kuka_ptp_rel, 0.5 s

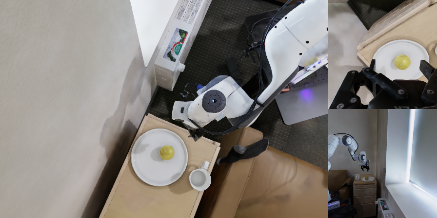R joints 5 30 12 -103 -11 144 5, 681 185 389, 20 3 -98, -29 96 -3, 88. Camera 797 292 1451, -5 -18 -98, -96 29 0

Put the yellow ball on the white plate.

PTP_REL {A1 0.51, A2 -0.06, A3 -0.49, A4 0.03, A5 -0.01, A6 0.03, A7 0.24}
